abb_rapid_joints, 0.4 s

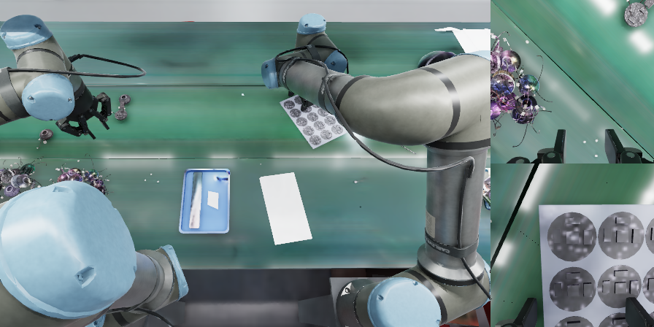R joints -69 -131 -83 -61 91 83, 683 -205 7, -9 -5 -99, -89 -45 10, 80. L joints -64 -86 -115 -70 90 -19, 445 388 190, 0 0 -100, 71 -71 0, 38. Camera -2 2 872, 45 -1 -89, -1 -100 1
T_ROB_R: MoveAbsJ [-69.3,-131.2,-82.7,-61.3,90.8,83.3], vmax, fine, tool0;
T_ROB_R: g_MoveTo 80.2;
T_ROB_L: MoveAbsJ [-64.1,-86.3,-115.5,-70.0,90.5,-19.4], vmax, fine, tool0;
T_ROB_L: g_MoveTo 38.3;

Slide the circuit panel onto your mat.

T_ROB_R: MoveAbsJ [-69.8,-128.7,-86.9,-59.7,90.7,82.8], vmax, fine, tool0;
T_ROB_R: g_MoveTo 79.6;
T_ROB_L: g_MoveTo 38.5;
